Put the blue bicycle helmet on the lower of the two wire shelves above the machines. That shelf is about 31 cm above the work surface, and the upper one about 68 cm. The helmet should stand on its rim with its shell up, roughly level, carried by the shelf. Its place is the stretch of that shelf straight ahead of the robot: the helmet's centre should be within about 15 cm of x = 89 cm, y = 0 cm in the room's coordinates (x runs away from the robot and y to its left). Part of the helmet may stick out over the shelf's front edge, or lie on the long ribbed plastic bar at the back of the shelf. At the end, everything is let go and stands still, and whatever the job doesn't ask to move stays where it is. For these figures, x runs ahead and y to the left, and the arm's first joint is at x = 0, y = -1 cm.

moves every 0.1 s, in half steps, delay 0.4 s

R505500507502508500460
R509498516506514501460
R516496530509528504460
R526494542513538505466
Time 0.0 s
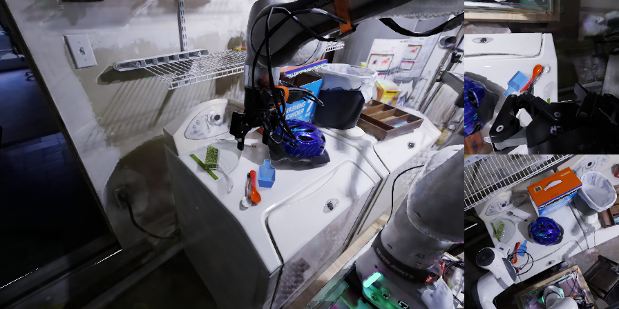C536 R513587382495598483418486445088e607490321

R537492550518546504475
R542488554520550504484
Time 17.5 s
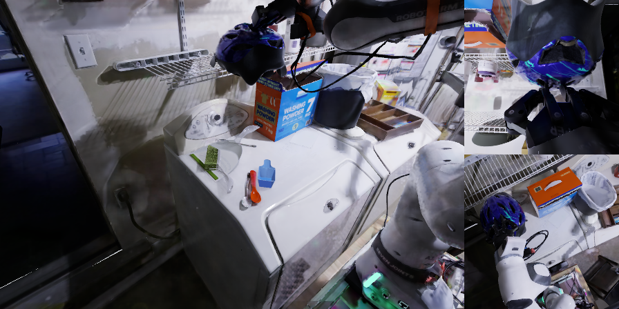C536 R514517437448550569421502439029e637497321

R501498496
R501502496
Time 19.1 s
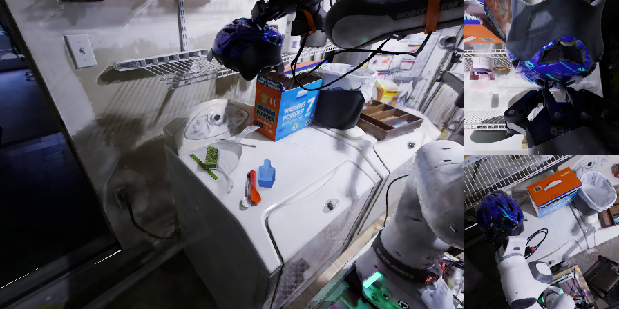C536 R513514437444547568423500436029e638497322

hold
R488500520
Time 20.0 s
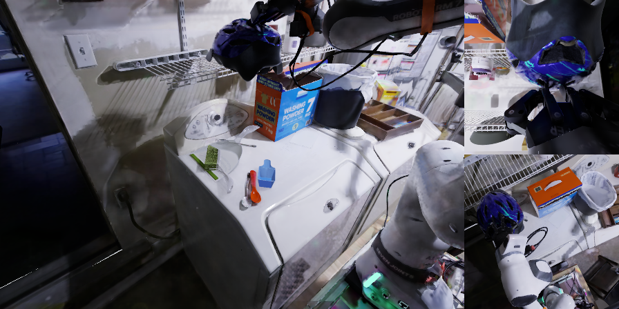C536 R512515440444547568423499436029e635496323

R432490584
R432488584
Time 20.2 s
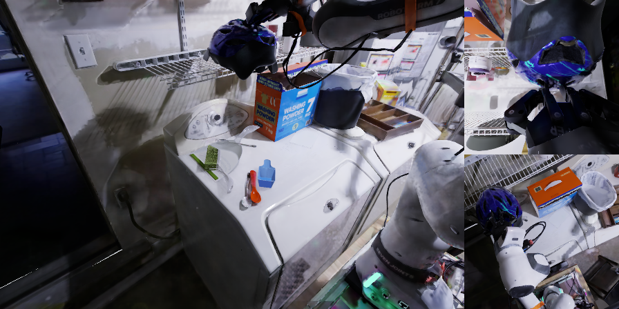C536 R509516446444547568423499437029e631494327

R430488584
R426488593
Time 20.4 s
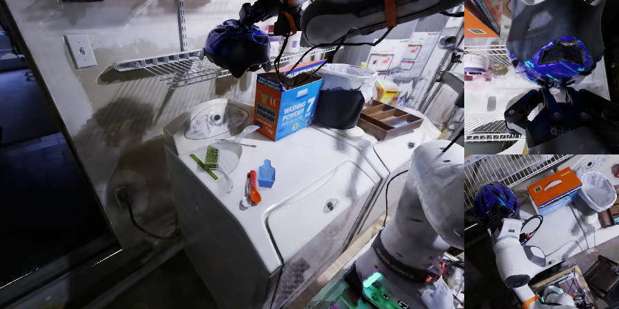C536 R504516451443547567423498436029e625492332

R435488577
R433490580505502497490
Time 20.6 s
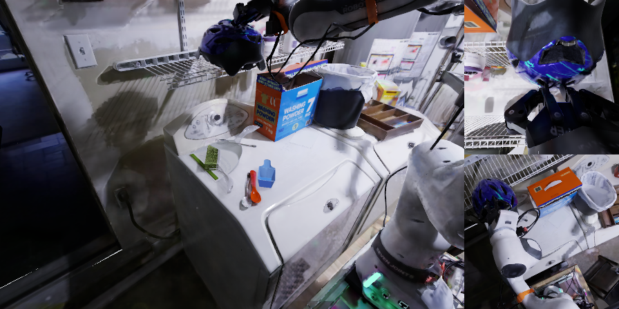C536 R500516457443548567423498436029e619491336

R428488583505502497490
R424488591505502497490
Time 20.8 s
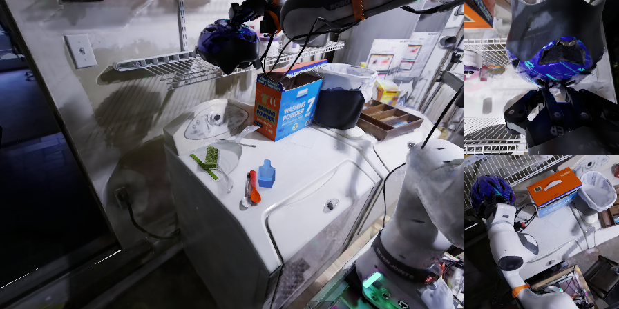C536 R497517461443548567423498436029e614491339

R433486576507502495490
R429486577507502495490
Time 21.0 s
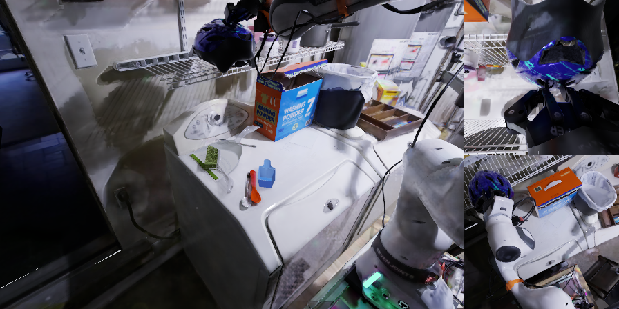C536 R494517466443548567423497436029e609491342

R426488581507502495490
R428490581505500495490
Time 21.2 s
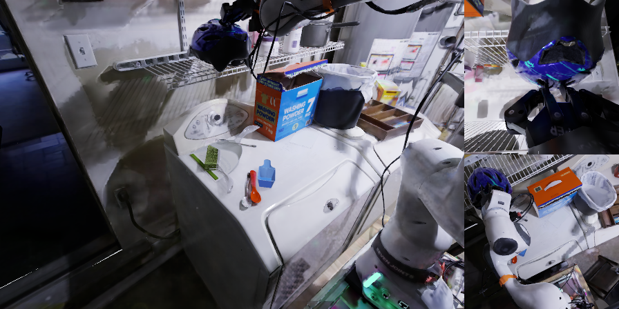C536 R491517471443549566423496436029e603491344

R430496584506502493490
R431502576504500493490
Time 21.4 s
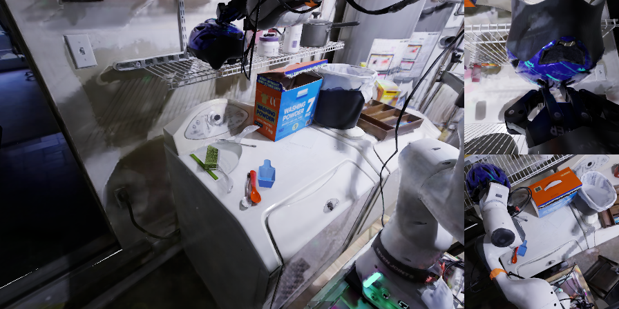C536 R488517475443549566423496436029e597491345

R437506567501500494490
R449504551
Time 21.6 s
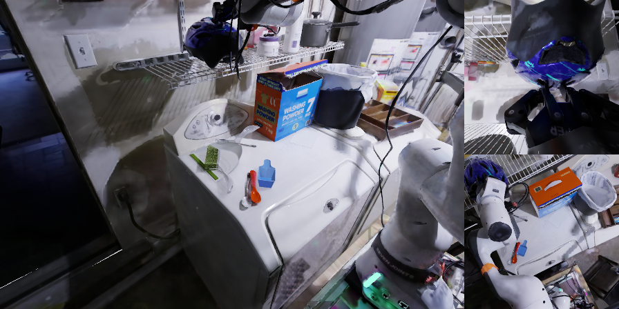C536 R483517481443547567423497436029e588493347

R455506542
R458506534
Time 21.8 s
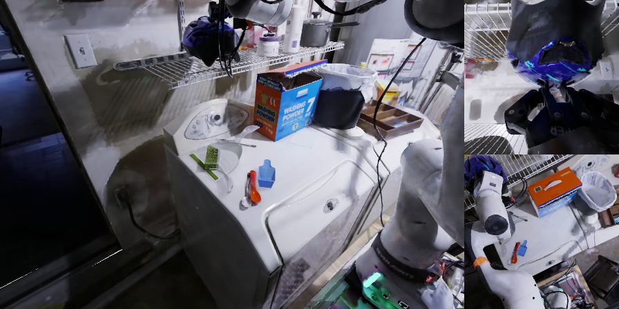C536 R480516486443547568423498437029e581495348

R461508529497498495490
R467508524
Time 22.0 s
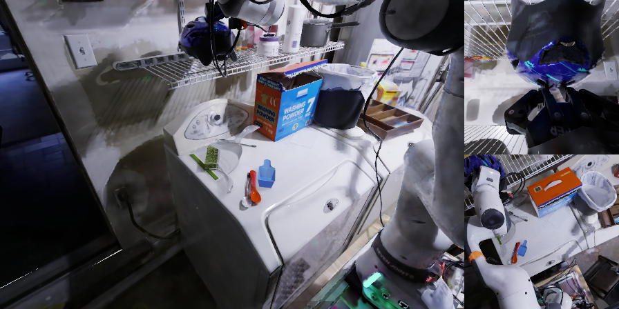C536 R477517490444547568422499437029e576498351

R469510520
R472512517
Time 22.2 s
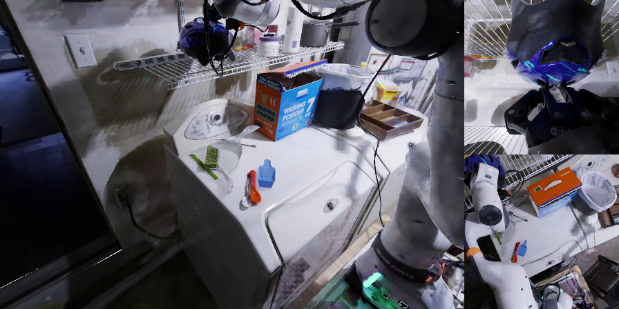C536 R476518492445547569422499437029e573499352

R472514515
R475516513495498497490
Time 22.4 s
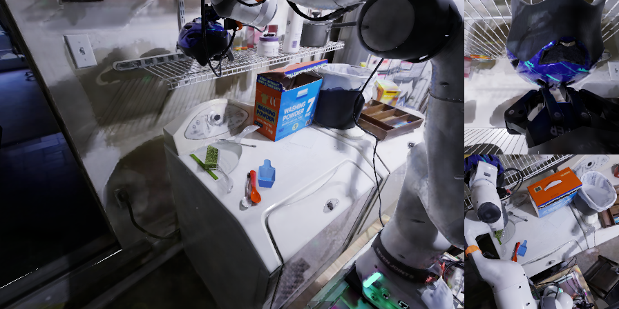C536 R474518494445548568422500437029e571501354

R475518511495498497490
R478512510495498497490
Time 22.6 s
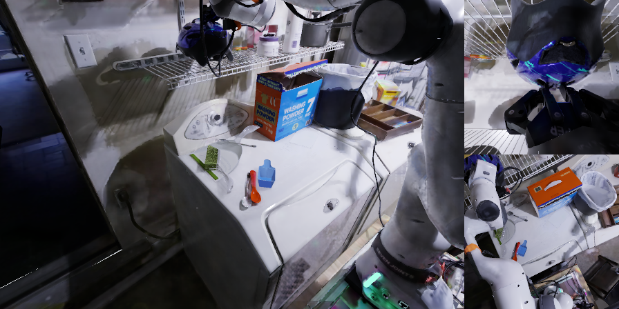C536 R474519495445548568422500437029e570502355

R478508508
R480508506
